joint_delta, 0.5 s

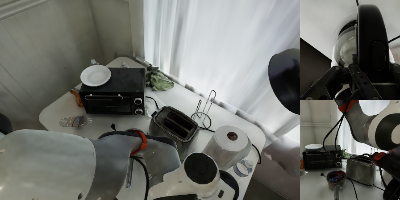R joints -30 5 -18 -134 1 155 4, 385 -433 194, 15 -21 -97, 79 62 -1, 40. Camera 178 -328 913, 53 31 -79, 51 -86 0

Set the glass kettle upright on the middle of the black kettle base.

R497501505497501504501460
